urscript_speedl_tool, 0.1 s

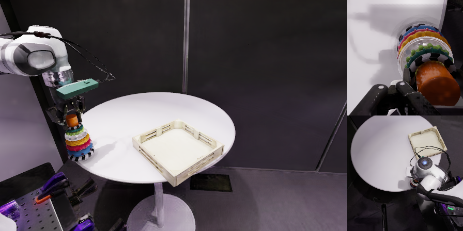R -397 370 609, 0 100 0, -45 0 -89, 59. Camera 528, 0 48 88, 100 0 0

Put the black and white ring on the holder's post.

speedl(in_tool([-0.002, -0.009, 0.004, 0.03, -0.01, -0.01]), a=5)
rq_move(186)
